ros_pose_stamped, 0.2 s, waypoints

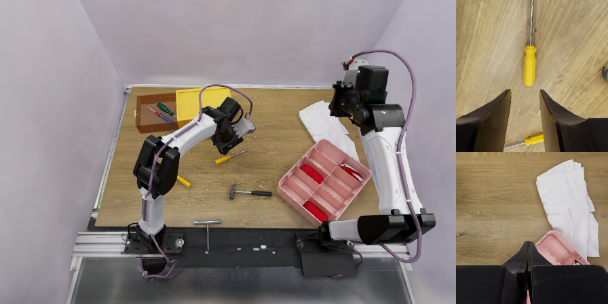R 368 -289 340, 81 3 -58, 4 -100 0, 0. L 349 55 94, 18 -30 -94, -90 -44 -3, 31. Camera -156 50 961, 49 -1 -87, 0 -100 1
right_pose: {position: {x: 0.3676, y: -0.2895, z: 0.3401}, orientation: {x: -0.889, y: -0.018, z: -0.458, w: 0.008}}
right_gripper: {position: 0.0000}
left_pose: {position: {x: 0.3488, y: 0.0549, z: 0.0944}, orientation: {x: 0.833, y: -0.524, z: 0.157, w: 0.079}}
left_gripper: {position: 0.0313}

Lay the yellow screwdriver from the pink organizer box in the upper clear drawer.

right_pose: {position: {x: 0.3677, y: -0.2895, z: 0.3401}, orientation: {x: -0.889, y: -0.018, z: -0.457, w: 0.008}}
left_pose: {position: {x: 0.3483, y: 0.0512, z: 0.0845}, orientation: {x: 0.831, y: -0.529, z: 0.147, w: 0.090}}
